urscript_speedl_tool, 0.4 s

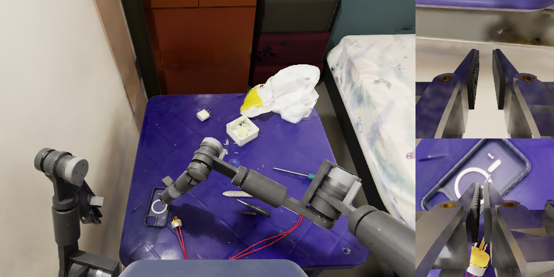R -172 897 439, -39 89 21, 74 17 65, 3. L -383 861 360, 0 100 0, 7 0 -100, 14. Camera 957, -2 79 62, 100 3 0

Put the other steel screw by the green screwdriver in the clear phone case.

speedl(in_tool([0.003, -0.039, 0.000, 0.04, 0.03, -0.10]), a=5) # right
rq_move(255) # right
speedl(in_tool([0.000, 0.000, 0.000, 0.00, 0.00, 0.00]), a=5) # left
rq_move(199) # left
